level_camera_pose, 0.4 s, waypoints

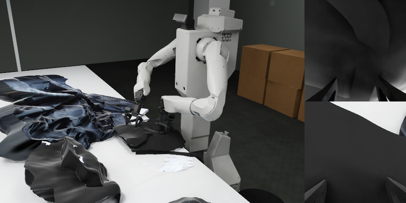R -145 821 1777, -31 84 -44, -82 0 58, 79. L 78 853 1733, -1 100 -2, 79 0 -62, 52. Camera 927, 0 34 94, 100 0 0
R464705694469584456418500558079 L520713683499600498579500438052

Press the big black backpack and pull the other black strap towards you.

R464695701463583459424498565090 L521711685499600499578500438065
